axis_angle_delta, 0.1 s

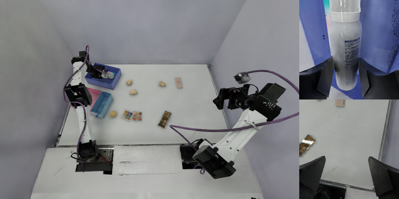R 209 -389 298, 81 15 -57, 19 -98 0, 86. L 598 353 66, 35 -44 -82, -83 26 -49, 44. Camera -125 2 855, 52 -3 -86, -3 -100 2

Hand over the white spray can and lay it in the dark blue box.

right gripper: 8.7
left position: -0.2 0.0 -1.4; rotation: 0.75 0.65 0.14 3.0; gripper: 0.3
